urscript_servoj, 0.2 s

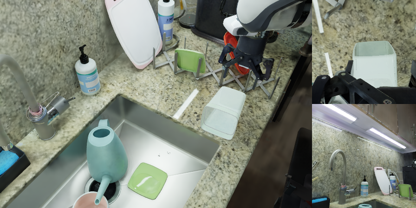R joints -29 8 -7 -131 12 133 -129, 419 -271 269, 0 17 -98, -99 12 2, 88. Camera 359 401 871, 30 -59 -74, -89 -45 0
servoj([-0.5032, 0.1483, -0.1263, -2.2912, 0.2146, 2.3189, -2.2527])
rq_move(0)

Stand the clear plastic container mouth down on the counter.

servoj([-0.5487, 0.1978, -0.1227, -2.2220, 0.3107, 2.2310, -2.3894])
rq_move(1)
